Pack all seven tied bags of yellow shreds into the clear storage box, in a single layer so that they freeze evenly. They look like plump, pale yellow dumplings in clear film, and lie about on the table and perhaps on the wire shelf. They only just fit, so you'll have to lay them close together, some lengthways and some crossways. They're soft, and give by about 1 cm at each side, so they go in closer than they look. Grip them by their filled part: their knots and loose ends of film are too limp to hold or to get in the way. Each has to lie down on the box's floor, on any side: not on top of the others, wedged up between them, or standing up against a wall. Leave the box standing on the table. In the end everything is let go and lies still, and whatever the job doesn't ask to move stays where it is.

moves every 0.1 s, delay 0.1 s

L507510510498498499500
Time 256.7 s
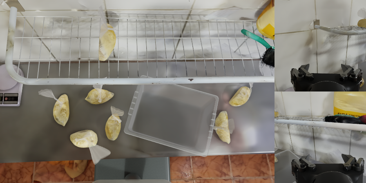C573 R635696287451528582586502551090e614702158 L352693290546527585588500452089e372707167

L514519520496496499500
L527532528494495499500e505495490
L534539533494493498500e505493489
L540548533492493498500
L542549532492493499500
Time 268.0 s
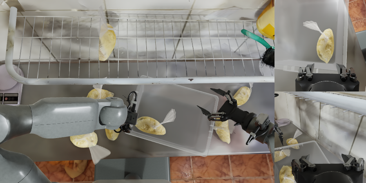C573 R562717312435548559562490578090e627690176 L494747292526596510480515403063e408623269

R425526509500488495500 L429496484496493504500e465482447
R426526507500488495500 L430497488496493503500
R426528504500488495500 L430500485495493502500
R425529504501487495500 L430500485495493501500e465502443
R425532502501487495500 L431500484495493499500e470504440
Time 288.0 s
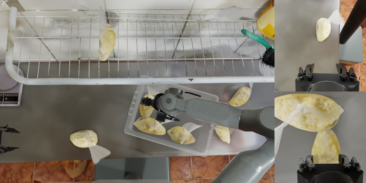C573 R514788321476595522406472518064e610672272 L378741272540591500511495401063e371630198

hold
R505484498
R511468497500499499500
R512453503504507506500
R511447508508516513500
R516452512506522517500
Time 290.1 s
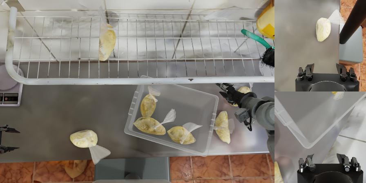C573 R597748330479580556443443559064e634689197 L378741272540591500511495401063e371630198

R566517491493502485500
R566519491491502485500
R560520492490502485500
R557521494490502484500
R545518495491501486500
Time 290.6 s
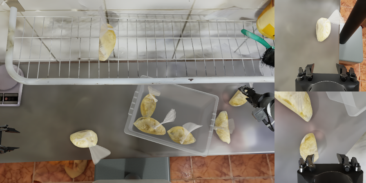C573 R630759325504590544433470568064e634688199 L378741272540591500511495401063e371630198

R537517495492501488500
R520509498496500494500
R506503499
hold
hold
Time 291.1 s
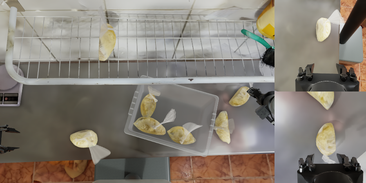C573 R642764323516592536431485571064e635685204 L378741272540591500511495401063e371630198

hold
R498512503498500499524
R495525505497500499524
R492540506495499499517
R494547506494499498505
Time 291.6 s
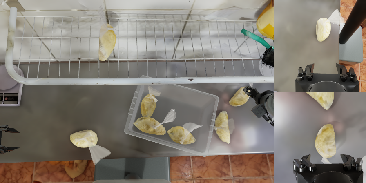C573 R641768325517592534431486571085e635684207 L378741272540591500511495401063e371630198

R497545506496499498500
R499539507
R503530504
R504524503
R502513502
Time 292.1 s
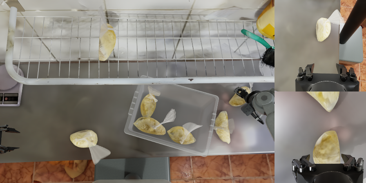C573 R640788329518593531430490571088e635681219 L378741272540591500511495401063e371630198

R501505500
hold
hold
hold
R500500501500500500460
R500500501500500500460
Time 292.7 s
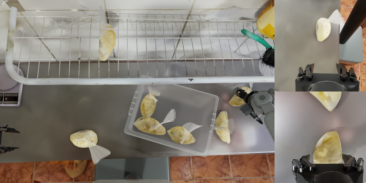C573 R640790329518594530430491571083e635681221 L378741272540591500511495401063e371630198

R500500500500500500460
R500500500500500500460
R500500500500500500460
R500500500500500500460
R500500500500500500460
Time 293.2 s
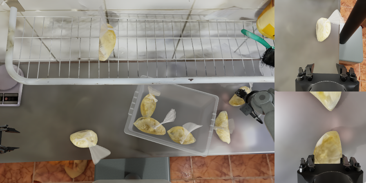C573 R641790329518594530430491571059e635681221 L378741272540591500511495401063e371630198

R499483499
R499466499501500500490
R486446498506500501490
R475437493508499502490
R462438488507496502490
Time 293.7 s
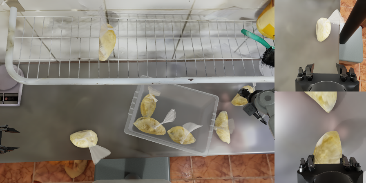C573 R637777326518593531430490570059e635682214 L378741272540591500511495401063e371630198

R458440488507495501490
R450445489506494501490
R449448490505493501490
R443456490504492500490
R439462490504491499490
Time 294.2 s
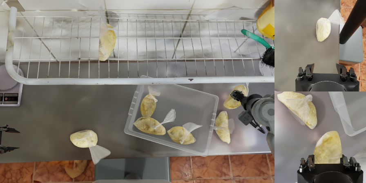C573 R615752318514591539424485563059e634687202 L378741272540591500511495401063e371630198

R433475489502490499490
R431483491501489499490
R429494491500488499490
R429500491499488499490
R429509490498488499490
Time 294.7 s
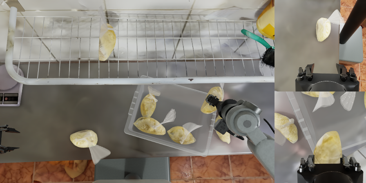C573 R582744313508591542415484550059e635684211 L378741272540591500511495401063e371630198

R430514491497488499490
R431522495496488499490
R432527500496488498490
R441533507496489498490
R448535512497490498490
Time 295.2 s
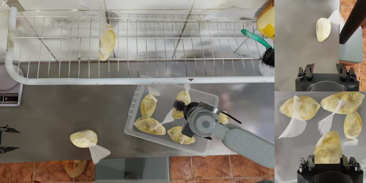C573 R552752311502592538408486538059e632675236 L378741272540591500511495401063e371630198

R461532513498493498490
R468527511498494498490
R483515507499497499490
R493505503
Re498495503
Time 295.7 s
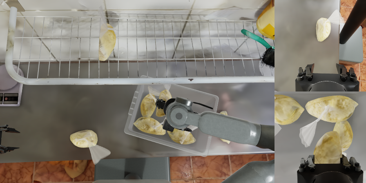C573 R534766316500594535404490528059e620673260 L378741272540591500511495401063e371630198

Re498495502
R500498502
R500498501
hold
hold
hold
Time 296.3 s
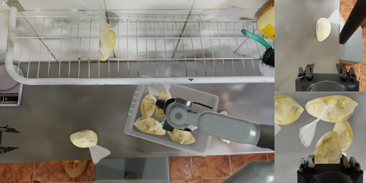C573 R534766316500594535404490527059e620672260 L378741272540591500511495401063e371630198

hold
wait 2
R500514500
R500527500
R501538496498500499490
R500540495
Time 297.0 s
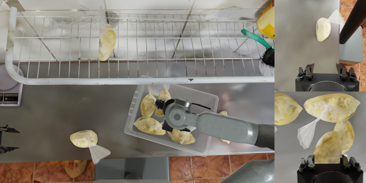C573 R534771317500593536404489527059e619674262 L378741272540591500511495401063e371630198

R494539498
R490537500
R487528502
R487520502e483506519
R491509502
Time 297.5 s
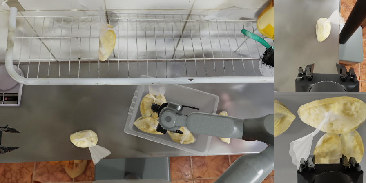C573 R530787316500594535405490528059e614679269 L378741272540591500511495401063e371630198

R497503501
hold
hold
R500501500500500499514
R500501500500500499512
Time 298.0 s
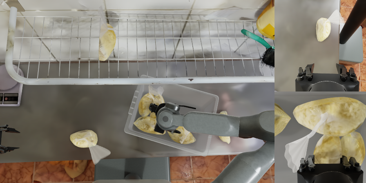C573 R528789316500594535404490528059e612679271 L378741272540591500511495401063e371630198

R500501500500500500510
hold
hold
hold
hold
R502482499
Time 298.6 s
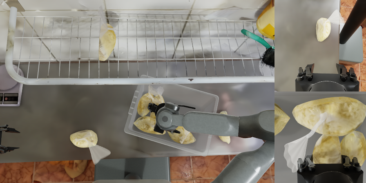C573 R528789317500594535404490527069e612679270 L378741272540591500511495401063e371630198

R503464499499500499500
R512448503505498505500
R522444506510496511500
R541454501514497512500
R548463501518497512500
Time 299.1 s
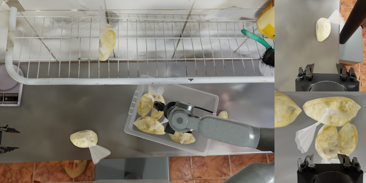C573 R534770317491590542404481520069e623675252 L378741272540591500511495401063e371630198

R553473491517498510500
R556476487517500508500
R559475481516500504500
R563475477515500500500
R565473474512500497500
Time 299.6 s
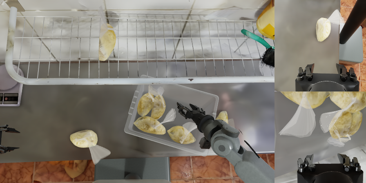C573 R558756313476572565406467501069e632687191 L378741272540591500511495401063e371630198

R565476470509501494500
R567481467505501490500e456484430
R567489462500500488500e462467447
R565506459493499486500
R562519458489499485500
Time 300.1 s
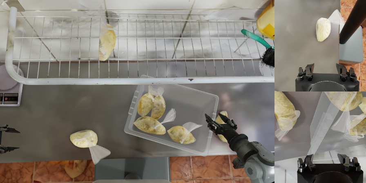C573 R587747297482569570402482493069e613684154 L378741272540591500511495401063e371630198

R551529463486498487500e498451501
R544536467484497488500e508445515
R531537471485496490500
R521531477488496493500
R509517488493497497500e508478515
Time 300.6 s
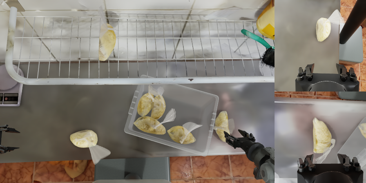C573 R609762280495585553401501490069e612667154 L378741272540591500511495401063e371630198

R502506497497499499500e505483511
R499501499
hold
R498500501
R498500501
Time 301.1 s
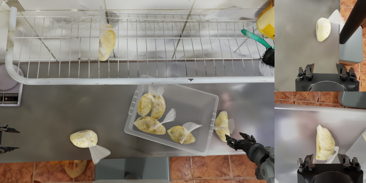C573 R611765278497587549401503488069e614662157 L378741272540591500511495401063e371630198

R498500501
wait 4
R498512502499500500520
R497525504498501500520
R494541505497501500514e523494535
R495548506496500500500e527494544
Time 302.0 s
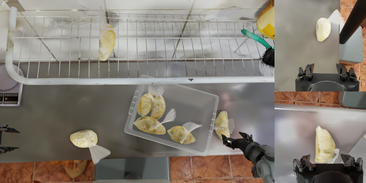C573 R611770280498587548401504489087e617663162 L378741272540591500511495401063e371630198

R494549502495499500500
R496541507
R497531507
R498524506
R499513503
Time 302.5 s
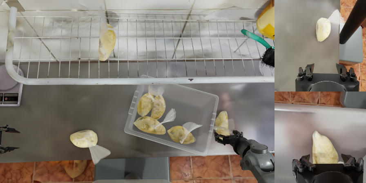C573 R609789284498589546401504489088e627664177 L378741272540591500511495401063e371630198

R500506500
R502502499
R502502499
R502501499
R502501499
R501501499
hold
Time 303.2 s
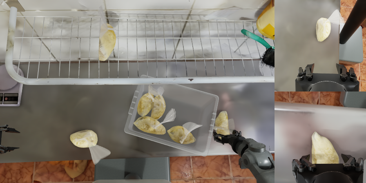C573 R609791285498589545401503489088e628666180 L378741272540591500511495401063e371630198

hold
hold
hold
R500500500500500500460
R500500500500500500460
R500500500500500500460
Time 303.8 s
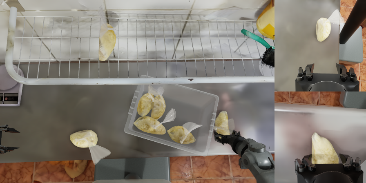C573 R609791285498589545401503489069e628666180 L378741272540591500511495401063e371630198

R500500500500500500460
R500500500500500500460
R500500500500500500460
R500500500500500500460
R500500500500500500460
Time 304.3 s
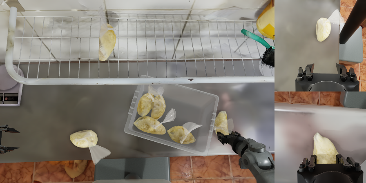C573 R609791285498589545401503489047e627665179 L378741272540591500511495401063e371630198

R501483500502501500490
R501466500505503500490
R503447517513509501490
R503438530518513503490
R501436539519514504490
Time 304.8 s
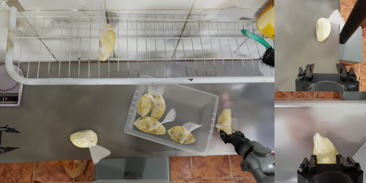C573 R609778288500584554400502498047e623664171 L378741272540591500511495401063e371630198

R500439541519514505490e491508483
R492439544518513506490e498512493
R486441542515512507490
R470447544512509508490
R458455544509508509490
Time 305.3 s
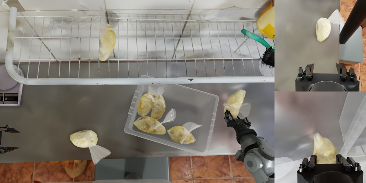C573 R607750307509567574403488523047e622669167 L378741272540591500511495401063e371630198

R441474532500505509490
R432489521492502509490
R429496503485497507490
R433498489481494505490
R446503473480492499490
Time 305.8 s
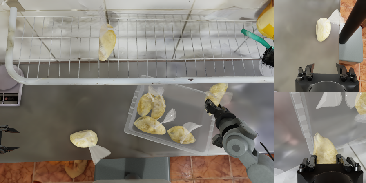C573 R581745313506579561409480535047e633679192 L378741272540591500511495401063e371630198

R456508462480491495490
R475526470485493492490
R490541483490495489490
R499548487492497490490
R498543492494497492490
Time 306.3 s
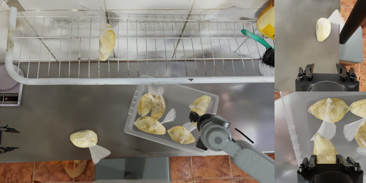C573 R569757299513592538405501531046e635683216 L378741272540591500511495401063e371630198

R500525496497499496490
R498510497
hold
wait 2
R504512501500500497490
R507524501500500495490
